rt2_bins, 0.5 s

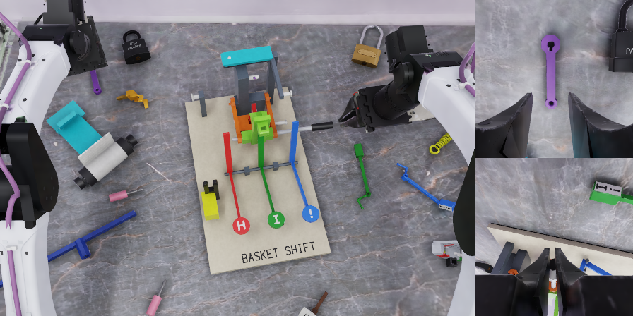R 455 -201 74, 22 18 -96, -95 -17 -25, 6. L 596 331 67, 58 20 -79, 31 -95 -2, 36. Camera 5 6 868, 42 1 -91, 0 -100 -1

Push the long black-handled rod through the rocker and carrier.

0 124 145 129 128 128 128 243 128 128 128 128 128 128 152
